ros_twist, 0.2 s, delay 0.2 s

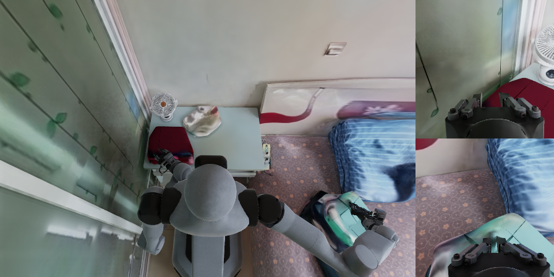R 127 -823 253, 67 -13 -73, -19 -98 -1, 11. L 385 321 364, 63 63 -45, 71 -70 0, 31. Camera -171 6 1540, 48 1 -88, 2 -100 0

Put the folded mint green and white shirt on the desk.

right_twist: {linear: {x: -0.053, y: -0.029, z: 0.108}, angular: {x: 0.00, y: -0.05, z: 0.00}}
right_gripper: {position: 0.000}
left_twist: {linear: {x: 0.000, y: 0.000, z: 0.000}, angular: {x: 0.00, y: 0.00, z: 0.00}}
left_gripper: {position: 0.032}
